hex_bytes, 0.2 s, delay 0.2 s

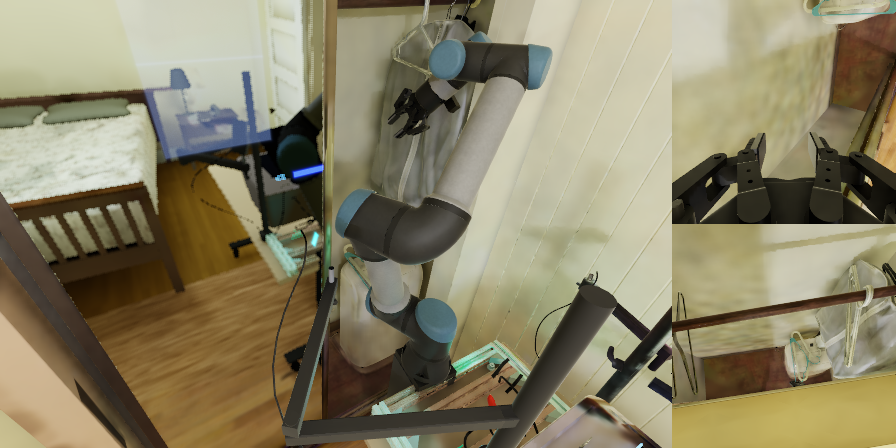R 177 298 943, -57 75 35, 34 60 -73, 42. Camera 1039, 0 56 83, 100 0 0

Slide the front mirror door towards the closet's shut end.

6388D18E552C70888E819
